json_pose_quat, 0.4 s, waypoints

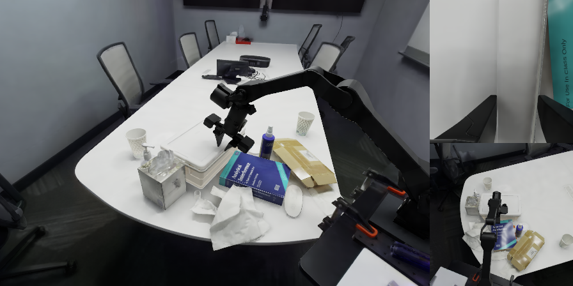R 542 135 143, 30 10 -95, -90 -29 -32, 23. Camera 70 572 602, 63 -53 -57, -63 -77 3
{"arm": {"position": [0.542, 0.135, 0.143], "rotation": [0.129, -0.798, 0.581, -0.095], "gripper": 0.023}}

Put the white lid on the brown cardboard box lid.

{"arm": {"position": [0.496, 0.017, 0.226], "rotation": [0.146, -0.808, 0.562, -0.099], "gripper": 0.000}}
